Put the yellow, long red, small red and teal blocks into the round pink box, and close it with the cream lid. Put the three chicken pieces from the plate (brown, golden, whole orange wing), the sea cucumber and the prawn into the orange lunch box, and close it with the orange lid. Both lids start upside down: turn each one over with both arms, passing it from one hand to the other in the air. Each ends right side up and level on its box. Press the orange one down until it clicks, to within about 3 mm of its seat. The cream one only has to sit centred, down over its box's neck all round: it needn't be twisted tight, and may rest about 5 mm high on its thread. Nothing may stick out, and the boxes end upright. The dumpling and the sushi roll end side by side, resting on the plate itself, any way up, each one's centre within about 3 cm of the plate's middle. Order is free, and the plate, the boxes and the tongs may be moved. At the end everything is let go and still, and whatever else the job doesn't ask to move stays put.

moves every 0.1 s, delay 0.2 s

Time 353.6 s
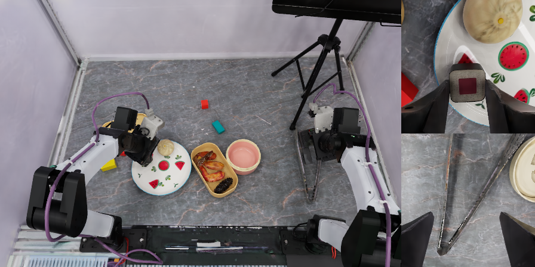C560 R588718358497587549598492519085 L449730364529589535578499438041

L516486490496500493490
L513492491495499494490
L513491495497499494490
L512491497498498493490
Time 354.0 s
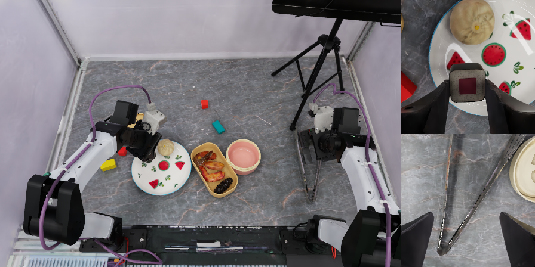C560 R588718358497587549598492519085 L453723362534588534576495435041

L512492497498498494490
L512492497498498494490
L510493498498499495490
L506493500499498496490
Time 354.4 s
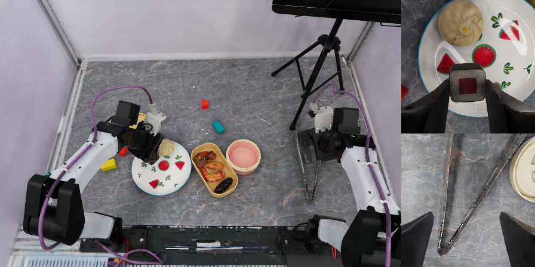C560 R588718358497587549598492519085 L456723361538587531576490435041

L504493501499498497490
L503493501500498498490
L503493501
L503493501
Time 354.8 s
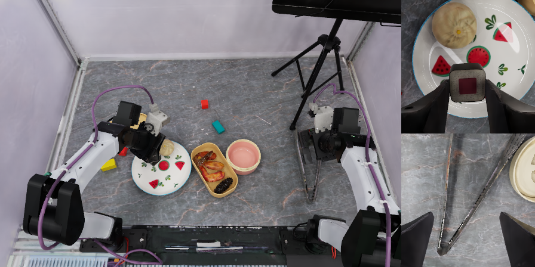C560 R588718358497587549598492519085 L458723360540587530575488435041

L502493501
L502494502
L501494502
L501494503
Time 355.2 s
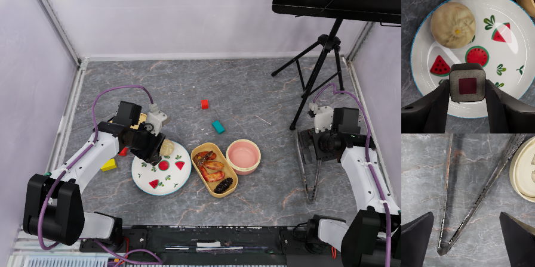C560 R588718358497587549598492519085 L458723360540587530576487437041

L501495503
L500496502
L500498501
hold
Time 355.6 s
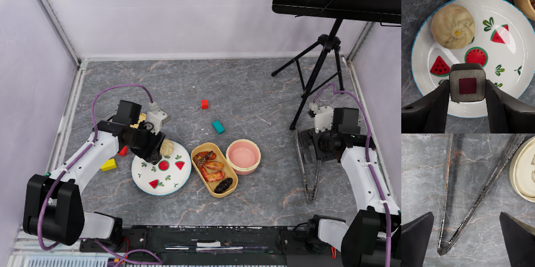C560 R588718358497587549598492519085 L458722361540586530576487437041

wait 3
L500509500
L500517500
L500518500
L500524499
